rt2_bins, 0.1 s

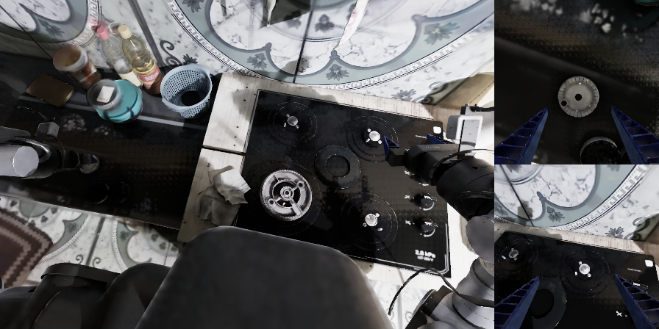R 444 -322 280, 80 21 -56, 24 -97 -2, 103. L 287 571 53, 33 11 -94, 33 -94 1, 86. Camera 139 -1 800, 31 6 -95, 19 -98 0

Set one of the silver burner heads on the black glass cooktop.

0 128 128 128 128 128 128 0 128 128 128 128 128 128 44
